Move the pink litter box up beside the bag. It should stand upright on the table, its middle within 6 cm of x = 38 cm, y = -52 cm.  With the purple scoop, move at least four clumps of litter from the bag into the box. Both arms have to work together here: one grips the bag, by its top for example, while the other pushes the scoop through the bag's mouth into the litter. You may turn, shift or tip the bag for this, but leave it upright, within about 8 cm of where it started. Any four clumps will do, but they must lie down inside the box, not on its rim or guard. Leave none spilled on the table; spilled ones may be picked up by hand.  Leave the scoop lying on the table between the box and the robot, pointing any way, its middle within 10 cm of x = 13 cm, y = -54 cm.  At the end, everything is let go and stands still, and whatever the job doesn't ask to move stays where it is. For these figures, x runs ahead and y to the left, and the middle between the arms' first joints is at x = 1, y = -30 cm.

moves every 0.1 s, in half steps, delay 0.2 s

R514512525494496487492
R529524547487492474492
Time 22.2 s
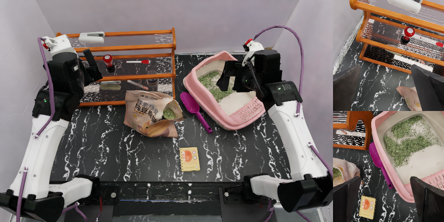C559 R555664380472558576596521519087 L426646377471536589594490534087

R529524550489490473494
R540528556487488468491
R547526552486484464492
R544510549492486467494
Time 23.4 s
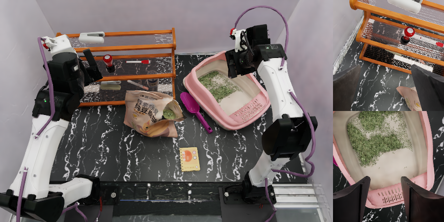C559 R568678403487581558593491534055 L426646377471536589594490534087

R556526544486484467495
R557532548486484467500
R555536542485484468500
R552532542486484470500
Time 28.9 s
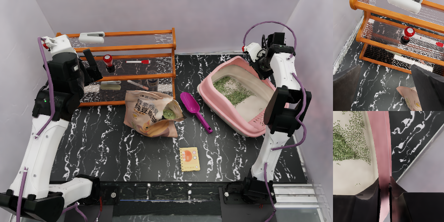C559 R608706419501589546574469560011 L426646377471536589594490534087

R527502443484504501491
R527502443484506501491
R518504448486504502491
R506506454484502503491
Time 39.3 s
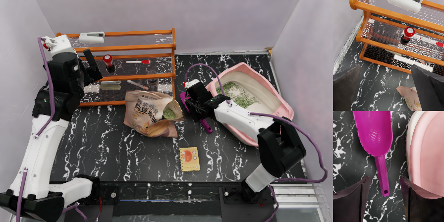C559 R537716377497582557588474541053 L426646377471536589594490534087

R499504499
R502506496
R502506496
R503506497
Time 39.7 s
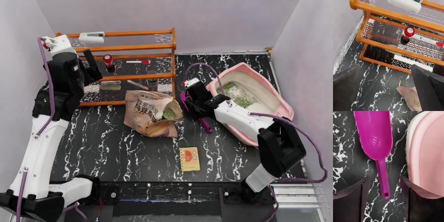C559 R536715378496581559588475540053 L426646377471536589594490534087

R503504497
R503504497
R501504499
R501504499
R501504499
R501504499
R501504499
R501504499
R500526503501502501494
R497546508503504503494
R497562508503504503493
R495562513
R494542517506502503500
R492526518507500505500
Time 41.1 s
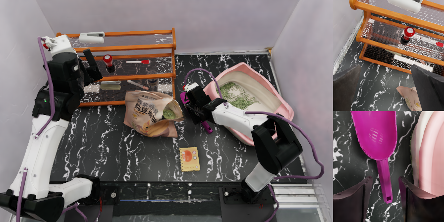C559 R537724376498583556588474540046 L426646377471536589594490534087

R492508518507500505460
R494500514507500505460
R494494511506500503468
R494494511506500503481
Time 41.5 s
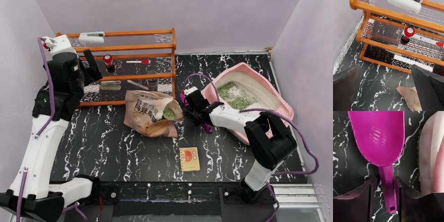C559 R537729377499583556588474540027 L426646377471536589594490534087

R495496510504500504481
R495494510504500504481
R487458509501500501490
R478424506497498500490
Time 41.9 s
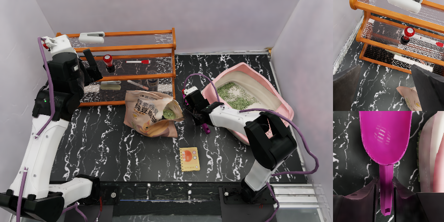C559 R537729377498582557588474540021 L426646377471536589594490534087

R476384524498496504490
R475358544504496510490
R488354552506494513490
R503356554506490516490
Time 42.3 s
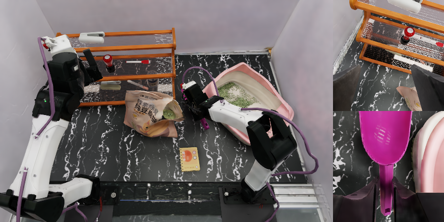C559 R534720381497582558588475540021 L426646377471536589594490534087

R523362558506490513490
R531364558508488512490
R542382559508488509490
R551404562507486507490
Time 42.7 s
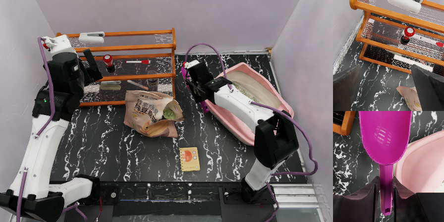C559 R534701392492578562590479538021 L426646377471536589594490534087

R562442560503488503490
R564470558499488499490
R560484551497488497490
R559484550499488499490
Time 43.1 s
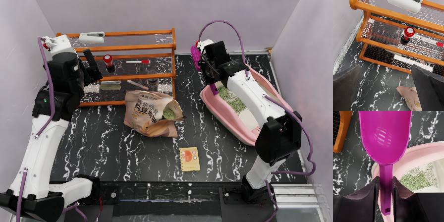C559 R543687404489573567591480536021 L426646377471536589594490534087

R561478550503490500490
R566474551504492502490
R544476536504490502490
R544478533503490500490
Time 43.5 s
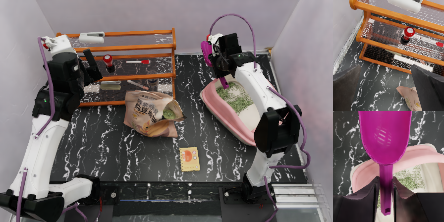C559 R555687412491575566591479536021 L426646377471536589594490534087

R548480532503490500490
R562478541506492500490
R552478534506492500490
R557480530506492500490
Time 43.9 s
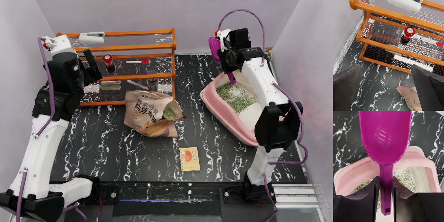C559 R564687418491574566591479536021 L426646377471536589594490534087

R554478529506490500490
R565476536507490502490
R552478528506492500490
R557480524506492500490
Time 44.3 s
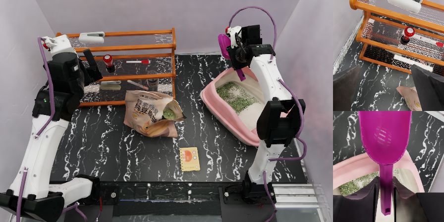C559 R574687422493574567591477534021 L426646377471536589594490534087

R557482521506492500490
R567478526508490500490
R551478521507492502490
R560480518506494500490
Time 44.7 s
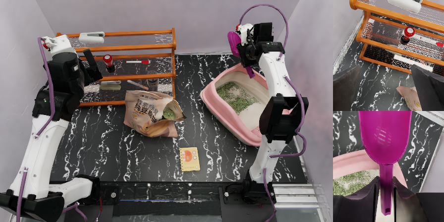C559 R585687426495573568591476533021 L426646377471536589594490534087

R559482520506492500490
R568482522507492502490
R575498521504498504490
R580512519500502508490
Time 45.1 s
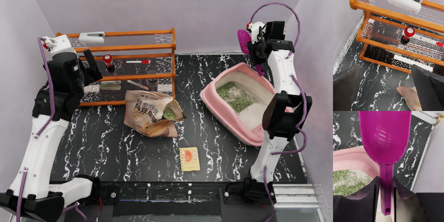C559 R596687429496572569592475531021 L426646377471536589594490534087

R561514517497502508490
R547530519495504513490
R536542516491506517490
R530544516492508518490
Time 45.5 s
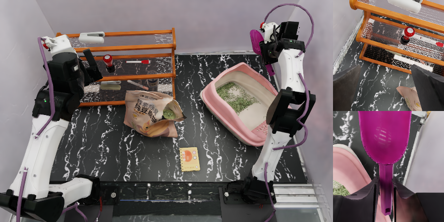C559 R610692432499573568594477526021 L426646377471536589594490534087

R528552515489512521490
R523560514488516522490
R522562515487518525490
R518568514489518524490
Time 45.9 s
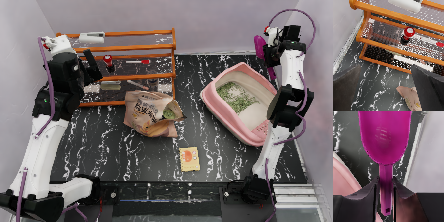C559 R617702435500578563596483521021 L426646377471536589594490534087

R518570508489516521490
R515560505492514518490
R511546506495510515490
R508532506499508511490
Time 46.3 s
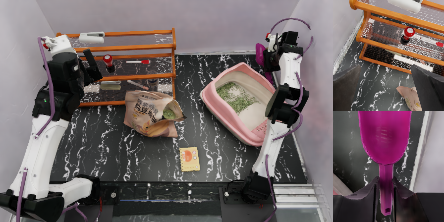C559 R621717437499583556599492513021 L426646377471536589594490534087

R505520506501506510490
R504514507502504509490
R504510507504502507490
R503514506503500506490
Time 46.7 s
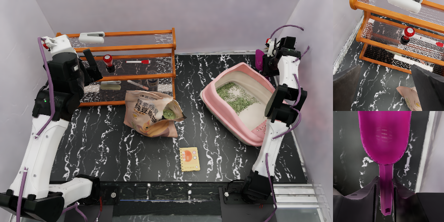C559 R622724437499585553600496508021 L426646377471536589594490534087

R501512504503500506490
R501512501503500506490
R500518500503500506490
R499520499503500506490
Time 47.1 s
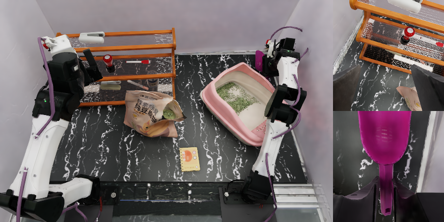C559 R622727438499585553600497507021 L426646377471536589594490534087

R500514500503500506490
R500506500503498506490
R499506496
R497506494
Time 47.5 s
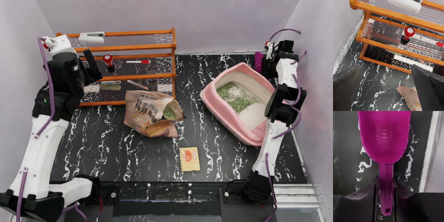C559 R622729438499584554600497507021 L426646377471536589594490534087

R497506494
R497506494500498506490
R497506494
R497506494
R497506494
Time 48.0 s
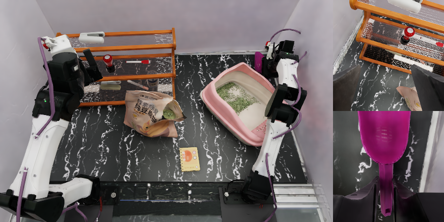C559 R623729438498584555600498507021 L426646377471536589594490534087

R497506494
R497506494497500503520
R497506494497500503520
R497506494497500503518
R497502497
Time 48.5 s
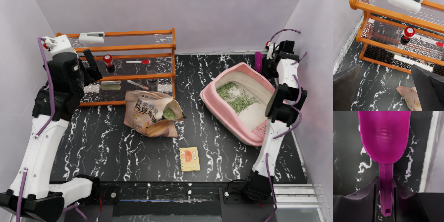C559 R622729438498584555600498507029 L426646377471536589594490534087

hold
hold
hold
R496472487497496500490 L515504505501514499494
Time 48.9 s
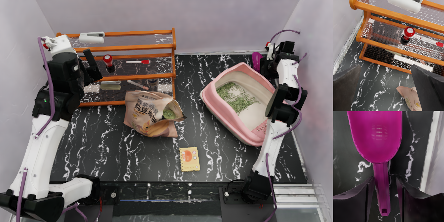C559 R623730438497584554600499507039 L426646377471536589594490534087

R497444476493494498490 L529510508502530496494
R498438477494496497492 L531510510503530497495
R501408480499490490511 L532508509504534499494
R501398477501486483511 L538502509507538499494
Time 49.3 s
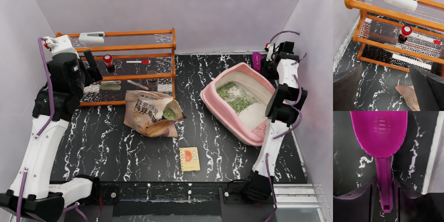C559 R622730435496586551600501507030 L427647378477537590595489529082

R501388475501484480509 L538500509509538498500
R499368472503480473500 L539498508510540499494
R494346470506478468500 L542496505511540501494
R494362476507482472500 L532494506511532501500
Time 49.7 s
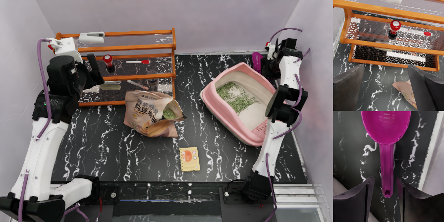C559 R621725431495589546599499512040 L432649378491536593598488514075

R491358473508480471500 L532492503511532501500
R482366468506476471505 L532492503511534501495
R472370455500472470505 L537494502514538501495
R467364449499470469500 L540496499514540501500
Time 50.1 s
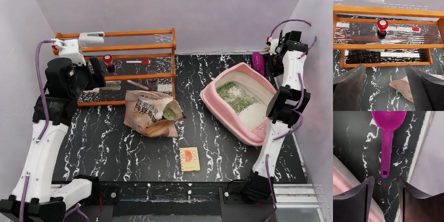C559 R622713427499589545598491519041 L436649379505534594599487500070

R475382461501478475500 L533494500513532502500
R471390453499474472500 L538490500514536501494
R469398442494470470500 L542492502515542502494
R473414446494474473500 L537496502514538501495
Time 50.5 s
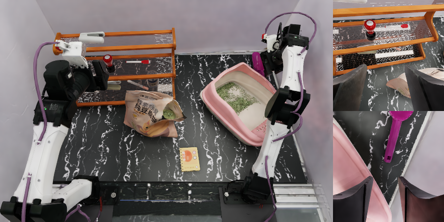C559 R617702422501591542594484531045 L440650378519531593598486484065

R467430443491468473500 L544500501514544501494
R469448445489464473500 L552500501516548499494
R469484436479462473500 L557504500518556499491
R468502438477462475500 L558508499518560499494
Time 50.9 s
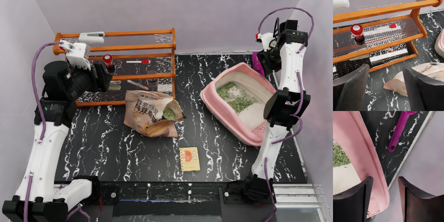C559 R612695415504593537587479544045 L445651378534528590594487468057

R480496454485472481500 L557510494518562499490
R491480476497480484500 L556508490518562499494
R504458496509490486500 L556508484521564500493
R506454500510492488500 L555508483521564500500
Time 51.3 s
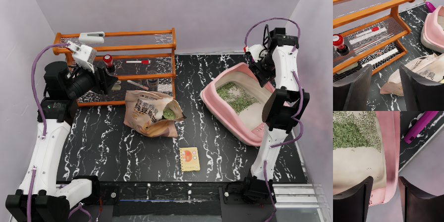C559 R606700407504597523578482560045 L452652378556522580583488446046

R506454500512494489500 L555512483520564498500
R504454502510496491500 L553514481520564498500
R503458500510496491500 L551518478521564497500
R503470500507498493500 L548518475520562495500
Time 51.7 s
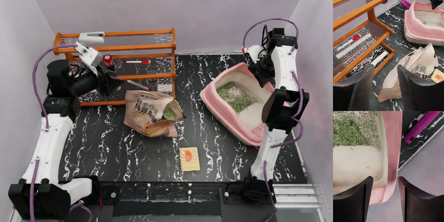C559 R607699406506597524576480562045 L459654377576516563565492424041

R501488501 L535514479516548497500
R500504503 L531510477516544497500
R497512503 L528510474516542497500
R496514501 L527512476514540495500
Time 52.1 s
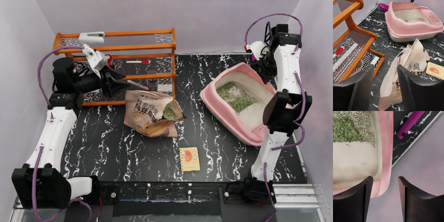C559 R608693406509595529574474562045 L465656375589511544545497411041

R496514501 L522516480510534496500
R499514501 L519518480507532496500
R500512500 L518520478507532496500
R500510500 L518522478506532495500
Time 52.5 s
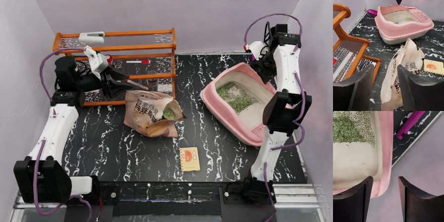C559 R608693406509595529574474562045 L467656374595507532532502405041

R500510500 L518524478506532495500
R500510500 L515520481502524496500
R500510500 L511514482500518497500
R500508500 L509512483499514499500
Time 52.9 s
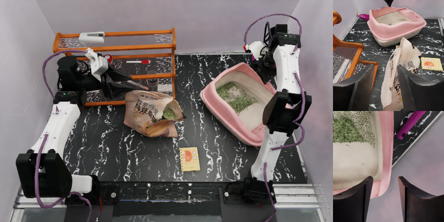C559 R607693406509595529574474562045 L469658373598504521521506402041

R500508500 L508512485496510498500
R500504500 L508514488496508498500
L509514489494508500500
L508514490494506500500
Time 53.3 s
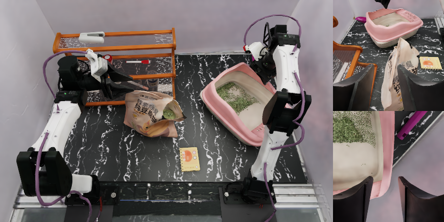C559 R607695406509595528574475562045 L469657372598503518517508402041

L506510492494506500500
L502506496
L500506497
L500506500
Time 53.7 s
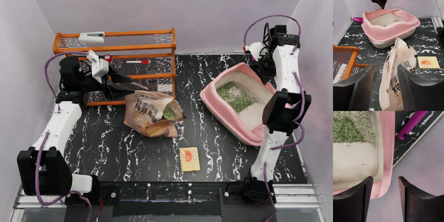C559 R608695406509596528574475562045 L470658371599503515514507401041

hold
hold
hold
hold
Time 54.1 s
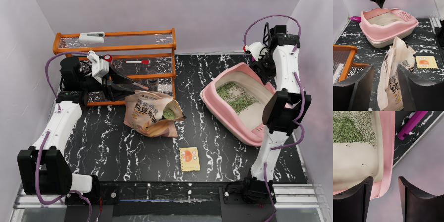C559 R608695406509596528574475562045 L470659370599503514514505401041

R504522513503500500500 L514512504504498496500
R507548526506498500500 L528524507510496493500
R509566527 L534548507507498493500
R507570526501498499500 L529550511506496495500
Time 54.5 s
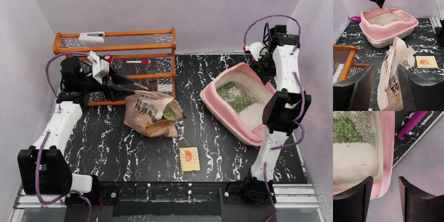C559 R608696407509595528574474562045 L471661370599503513513505401041

R505552523 L516538515506494497500
R503538519503498500500 L509528510504492499500
R504524510501498499460 L504510510506492497460
R504512507501498499460 L501500510506492497460
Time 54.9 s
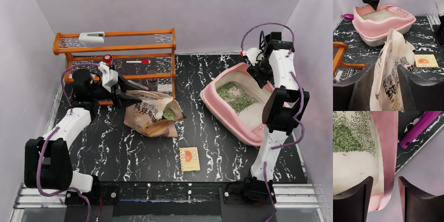C559 R608705409509596527574475563045 L476671369599502510510503401041

R503508506501498499468 L499494511504492499473
R499510499499500501491 L498494515504490499493
R497510500499500501492 L498494515504490499493
R497510500499500501492 L498494515504490499493
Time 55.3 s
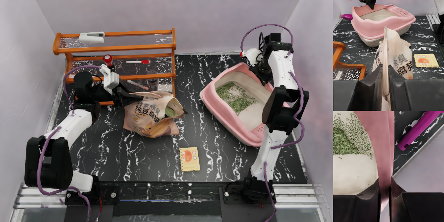C559 R609706410510595528574474562010 L476673368600501510510504401008

R490510492497506503492 L498480518513492499493
R482510484495514507492 L498464518520492498493
R471508475495526507492 L498452521527492500493
R464508463494540508492 L498442521531492499493
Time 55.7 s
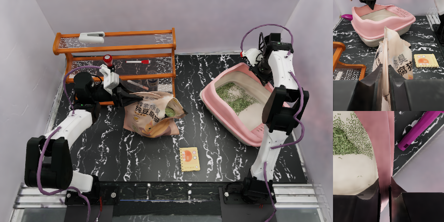C559 R609706410510595528574474562010 L476673368600501510510504401008

R454508455492552510492 L511424515535494503493
R448508452492558510492 L524406508538496509493
R446506449491556511492 L523386487539494513493
R444506448492556512492 L517368463543494515493
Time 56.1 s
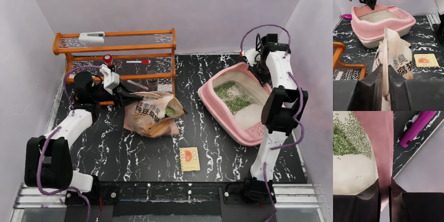C559 R607706408515595528580472553010 L477672369600502510510504401008

R453506451492546512492 L502372455545498511493
R455506454492540512492 L482374441547502504493
R455506457492534512492 L468376432547506498493
R454506455492534512492 L459382416547508495493
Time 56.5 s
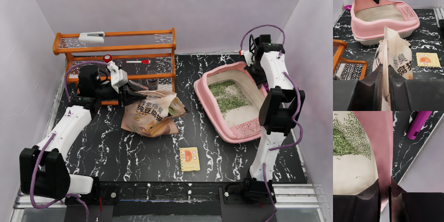C559 R603707405521595525588471537010 L480670368598512517516504401008

R453506454492536512492 L451386404546510494493
R451506452491538514492 L447396397547510490493
R451504452491538514492 L447408391546512485493
R450504451491538514492 L451418390543516482493
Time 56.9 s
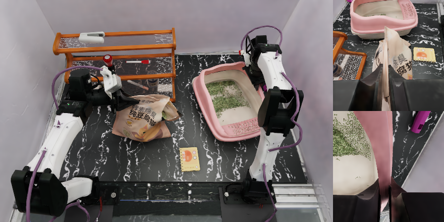C559 R600707403524594523591470527009 L473667360596517523523506403008

R451504455492532512492 L462418405542518481493
R454504458492526512492 L476414420542522481493
R466504469495520510492 L495424435543528482493
R478504479497516508492 L508434444542532486494
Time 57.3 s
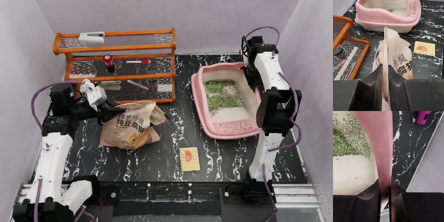C559 R597707401526594520594470517009 L462668352592517536535507407007

R484504485498512510518 L515438451539534492494
R488504487500512508518 L516444455534532496494
R487504485498512507533 L515450460530526500494
R492494488498508504519 L513458467524520503494
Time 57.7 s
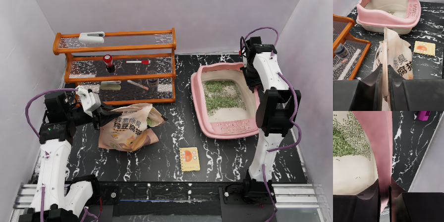C559 R596707400526595519595471513017 L460668349592514536535510407007

R495482488499506501517 L520462466522516504494
R492476485499504501506 L526466466522512507494
R488458481 L533468462522510507494
R484438479 L537472461520508507494
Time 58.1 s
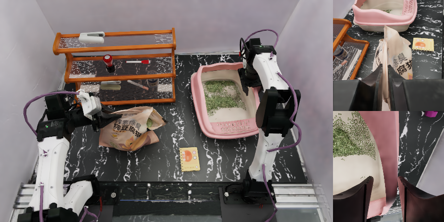C559 R594709399524595517596474510046 L460668347593516533531515406007

R480412493510502505500 L530478465517508504494
R480392508520500507500 L525482471513510499494
R489396526535500512500 L517494480506508497494
R498404537545498513500 L512502484504508496494
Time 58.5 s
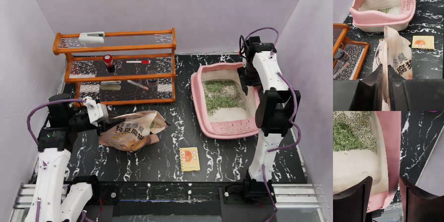C559 R593704398523596517596475510048 L464667342592520534529523407007

R509414543554498515500 L511500485503508494494
R520414552563496516500 L509500486502510496494
R531418558566496513500 L509498486502510496494
R534420567569494510500 L509498486503510497494
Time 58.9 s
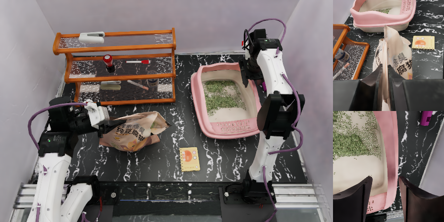C559 R592696403516593534598481506048 L465667341592519535530524408007

R534432580570492509495 L509498486503510497494
R534442585572490508495 L509498486503510497494
R541456593572492508495 L509498486503510497494
R546466596573492506500 L509498486503510497494
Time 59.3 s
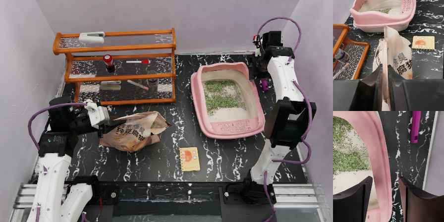C559 R597694409511584553599485502045 L465667341592519535530524408007

R548474591572492505500 L508498488502508496494
R548476586572490505500 L506498489500506497494
R549466577574490501500 L505496490
R550462570574490501500 L505496493
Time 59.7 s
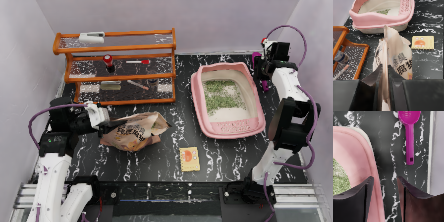C559 R604702417506571570600491500042 L465668341593518533528525407007

R548464567572490499500 L505496493
R546466566571492501500 L505496493
R544474566569492502500 L505496493
R541480563568492503500 L505496493
